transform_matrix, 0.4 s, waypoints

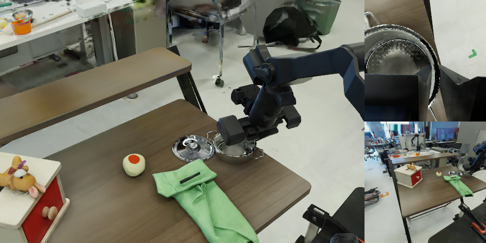R 518 -253 23, 32 -13 -94, -36 -93 1, 5. Camera 133 333 576, 59 -55 -59, -69 -73 0
matrix: 0.878 -0.356 0.320 0.518 -0.331 -0.935 -0.131 -0.253 0.346 0.008 -0.938 0.023; gripper: 0.005

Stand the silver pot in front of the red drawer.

matrix: 0.879 -0.356 0.319 0.518 -0.332 -0.934 -0.130 -0.253 0.344 0.008 -0.939 0.031; gripper: 0.000
